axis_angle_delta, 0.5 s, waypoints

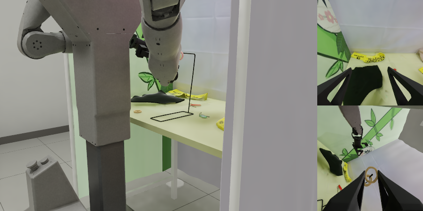R 218 -100 297, 49 81 33, 15 -45 88, 30. L 442 242 273, 92 -2 -39, 0 -100 4, 89. Camera -518 -1061 338, 59 78 -22, 80 -60 -1

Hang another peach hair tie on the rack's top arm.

right position: 4.6 0.7 -1.2; rotation: 0.81 0.47 -0.34 0.3; gripper: 3.0
left position: -0.1 0.2 0.1
